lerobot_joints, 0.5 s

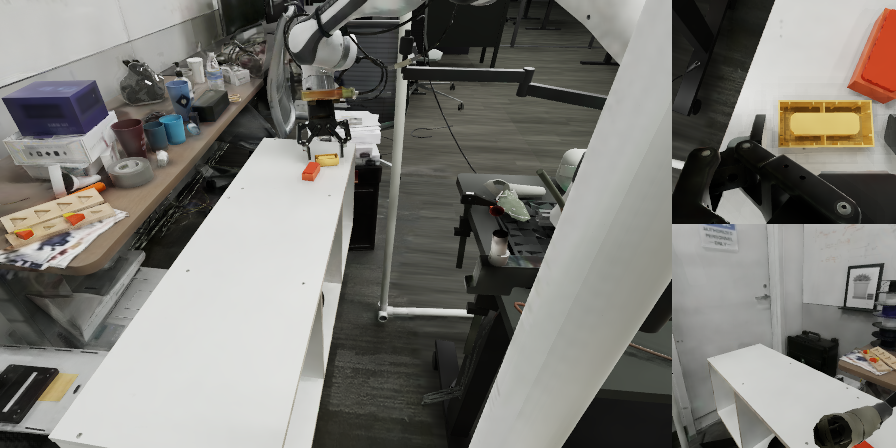R joints -34 61 1 -68 19 102 30, 571 -271 15, -17 53 -83, 95 31 0, 88. Camera 417 652 497, 11 -79 -60, -99 -14 0
{"j1.pos": -34.3, "j2.pos": 60.9, "j3.pos": 1.2, "j4.pos": -68.1, "j5.pos": 19.0, "j6.pos": 101.7, "j7.pos": 29.7, "grip.pos": 100}

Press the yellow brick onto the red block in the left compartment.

{"j1.pos": -34.3, "j2.pos": 60.5, "j3.pos": 1.2, "j4.pos": -68.8, "j5.pos": 19.0, "j6.pos": 101.9, "j7.pos": 29.6, "grip.pos": 51}
